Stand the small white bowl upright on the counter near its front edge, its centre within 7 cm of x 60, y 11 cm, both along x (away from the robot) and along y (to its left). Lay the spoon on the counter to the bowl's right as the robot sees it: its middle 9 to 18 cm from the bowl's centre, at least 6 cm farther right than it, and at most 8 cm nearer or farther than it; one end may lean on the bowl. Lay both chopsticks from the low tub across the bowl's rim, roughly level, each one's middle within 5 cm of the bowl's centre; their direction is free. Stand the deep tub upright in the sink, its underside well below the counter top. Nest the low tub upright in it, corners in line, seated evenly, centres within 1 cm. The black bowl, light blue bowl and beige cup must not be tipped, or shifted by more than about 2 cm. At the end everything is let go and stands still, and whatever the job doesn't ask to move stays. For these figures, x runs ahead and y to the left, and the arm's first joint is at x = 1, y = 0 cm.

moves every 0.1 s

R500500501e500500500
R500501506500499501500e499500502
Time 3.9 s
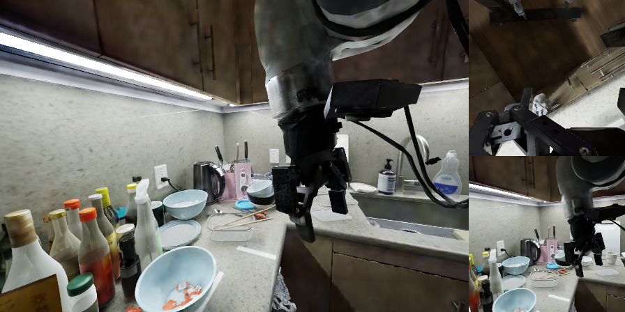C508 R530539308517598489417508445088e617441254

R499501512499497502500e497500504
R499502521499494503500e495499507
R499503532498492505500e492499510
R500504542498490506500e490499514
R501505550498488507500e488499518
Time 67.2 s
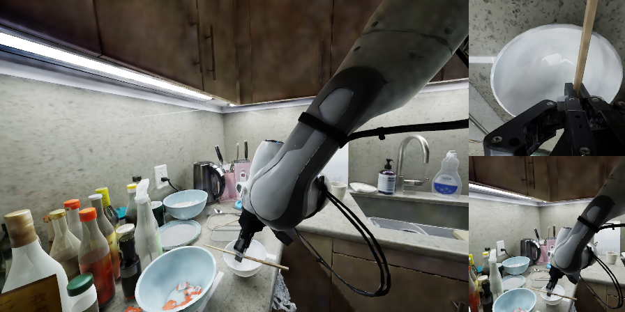C508 R496591357471595512461500408006e583456296

R501497499
R501498499
hold
hold
hold
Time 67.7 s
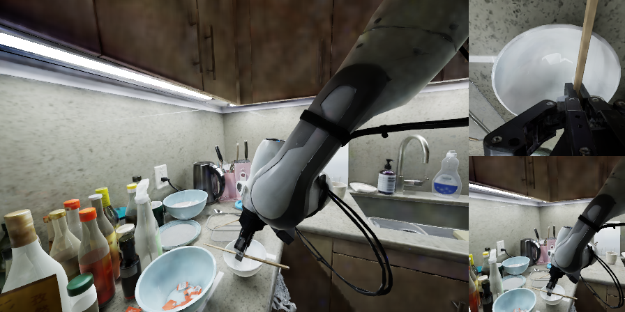C508 R496591357471595512461500408006e583456296

hold
hold
R500500500500500500515
R500500500500500500515
R500500500500500500515
R500500500500500500506
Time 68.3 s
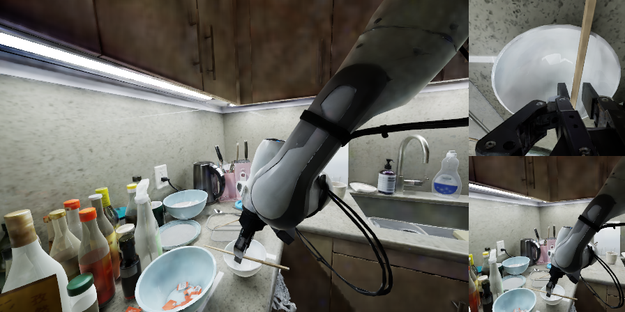C508 R496591357471595512461500408022e583456296

hold
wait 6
R500481506
R500461513
R502459526499496496500
R504464539498493493500
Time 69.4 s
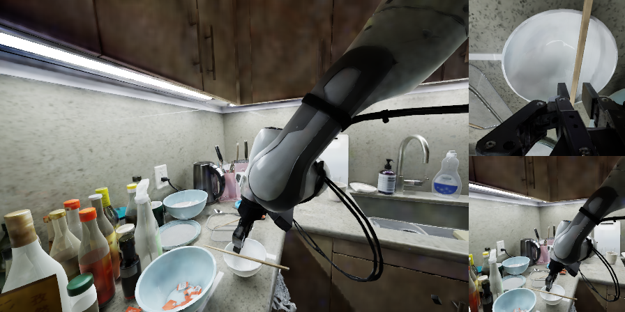C508 R496583359472595511461500408022e585454294

R505475546498490491500
R505490553499488491500
R504500556499487490500
R501508557499487491500
R499513559499487491500
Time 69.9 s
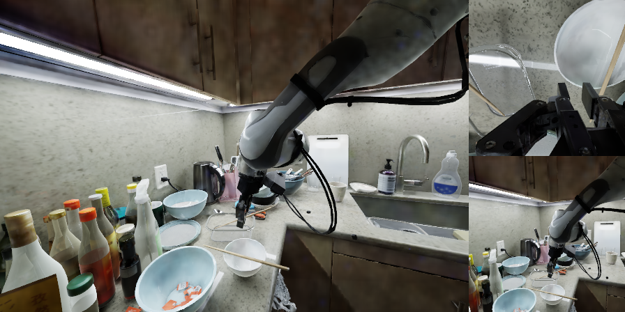C508 R499575374480598506471501404022e586456298

R498514561499487491500
R498514561499488491500
R498512562499488491500
R499512562499488491500
R499512560499488491500
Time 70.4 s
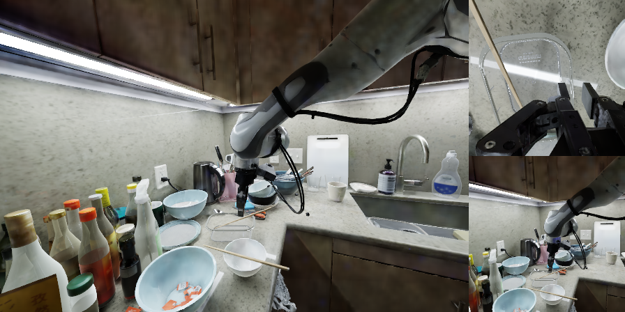C508 R499575391489599502483500401022e582464308

R499512549499490493500
R499513544500491493500
R499513539500492494500
R500512537500492494500
R501512534500493495500
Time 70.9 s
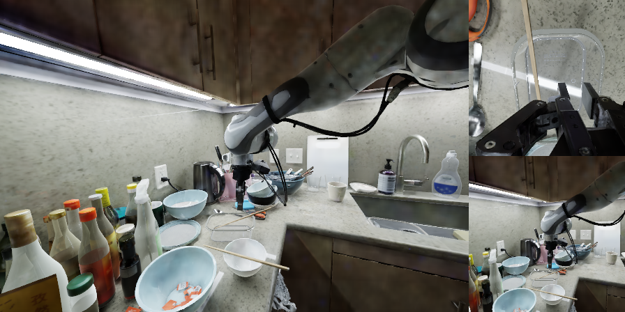C508 R499575401495600500490499400022e578473315

R502512531501494495500
R503512528501495496500
R503512526501495496500
R504511525501495496500
R504511524501495496500
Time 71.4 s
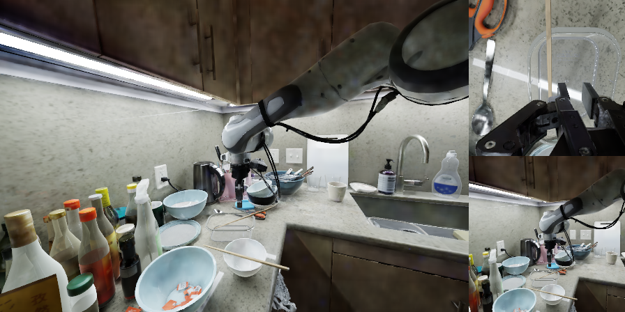C508 R499575407497600499494499400022e576479318

R504511523501495496500
R504512520501496496500
R504512517501496497500
R505512515501497497500
R505512513501497497500
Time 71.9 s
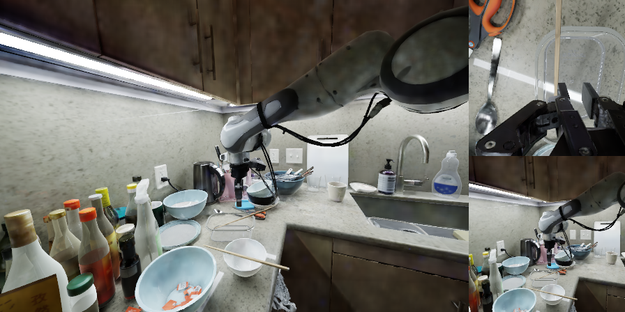C508 R498575409498600499495499400022e575482320

R506511512501497497500
R506511512501497497500
R504510511501498498500
R502507508
R500503505
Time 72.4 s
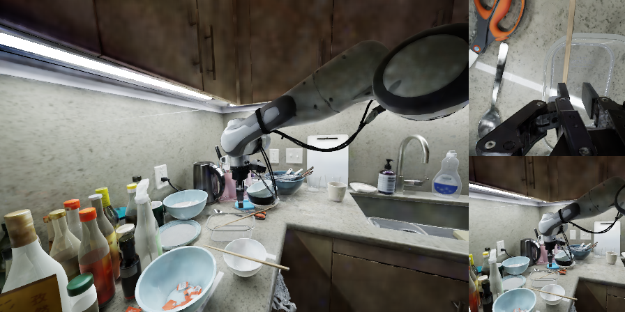C508 R500579412500600500497500400022e574485321

hold
R500497500
R500497498
R501498498
R501499497
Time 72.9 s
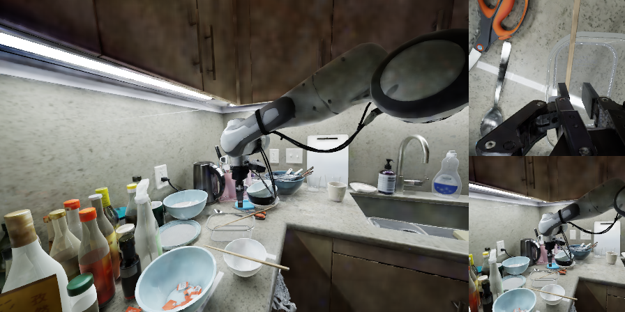C508 R500579413500600500497500400022e574486322

R501499497
R501499497
R501499497
R501499497
R501499497
R501499497
R501499497
R501499497
R500499498
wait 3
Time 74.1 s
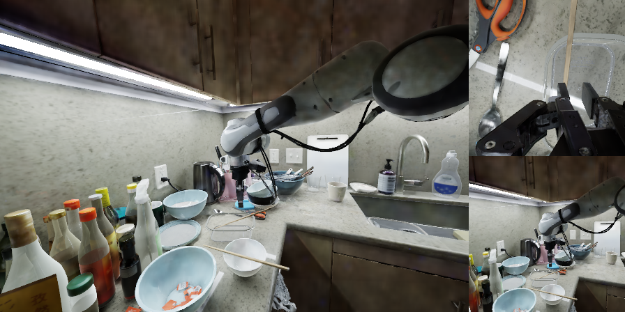C508 R500578412501600500498500400022e574485321

hold
hold
R498515502
R498526502
R497531504
R495534506
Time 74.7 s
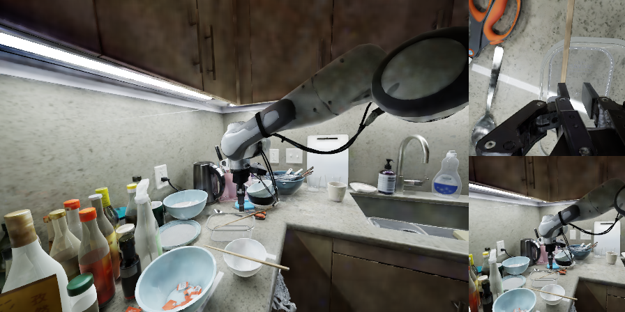C508 R501583410502600499498499400022e574486322

R494532508
R494529508
R494523509
R495520508
R495517508
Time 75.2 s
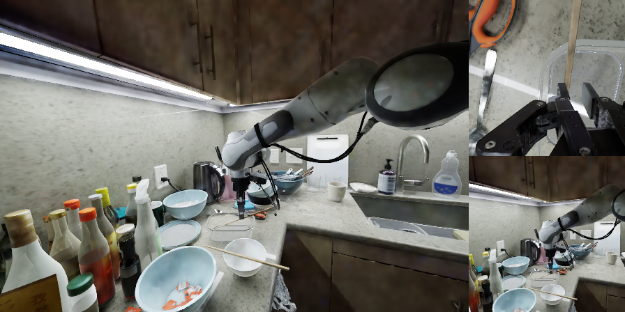C508 R500590410501600498498498400022e573489323

R495516508
R495514508
R496515507
R497515506
R497513506
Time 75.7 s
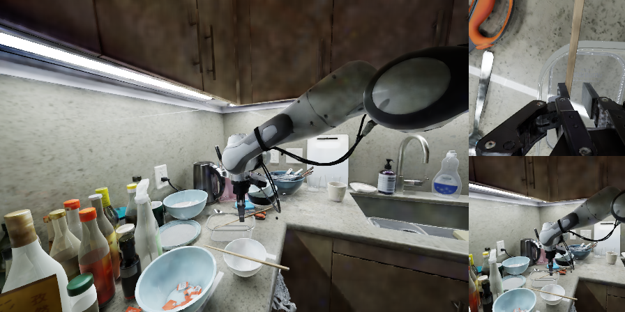C508 R500593410501600498498498400022e573490323

R497511506
R497508507
R497507508
R497507508
R497507508
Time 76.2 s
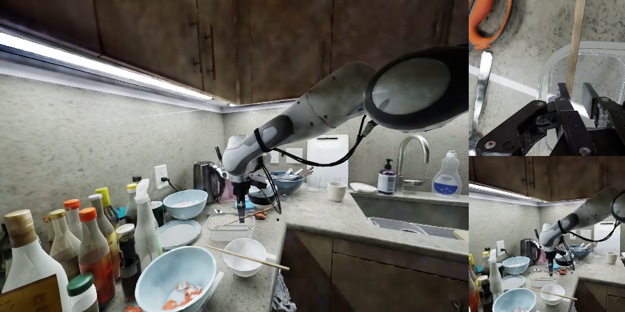C508 R500594410501600499498499400022e573490323

R497506507
R498505505
R498503504
R498500503
R498499503
